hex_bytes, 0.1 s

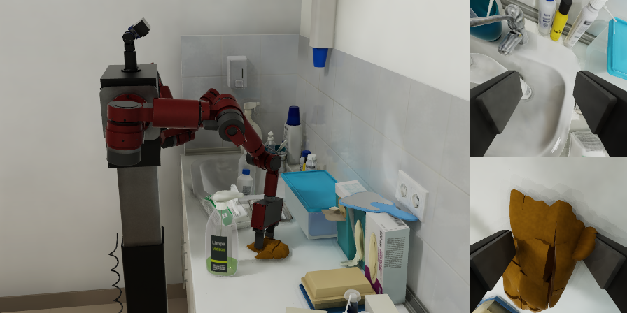R 98 837 1446, -11 97 -20, 48 22 85, 69. L 70 657 1942, 58 81 10, 41 -18 -89, 53. Camera 859, 0 34 94, 100 0 0

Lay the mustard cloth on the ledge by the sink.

8008008007FF7FF7F969F89A88277775C7BA7D03EB
